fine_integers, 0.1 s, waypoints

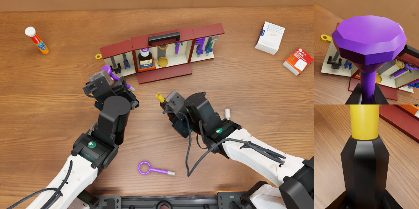R 284 -24 88, 48 48 -73, 75 -66 6, 32. L 337 133 229, 92 -3 -39, 17 -86 48, 10. Camera 31 36 919, 32 -1 -95, -3 -100 0
28406,-2388,8815,-24587,-11558,-9994,3170,33679,13304,22881,23036,6018,15153,1034

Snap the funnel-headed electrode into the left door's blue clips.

32114,-1787,10604,-25863,-8860,-11759,0,34234,15382,18792,24947,4692,16310,0
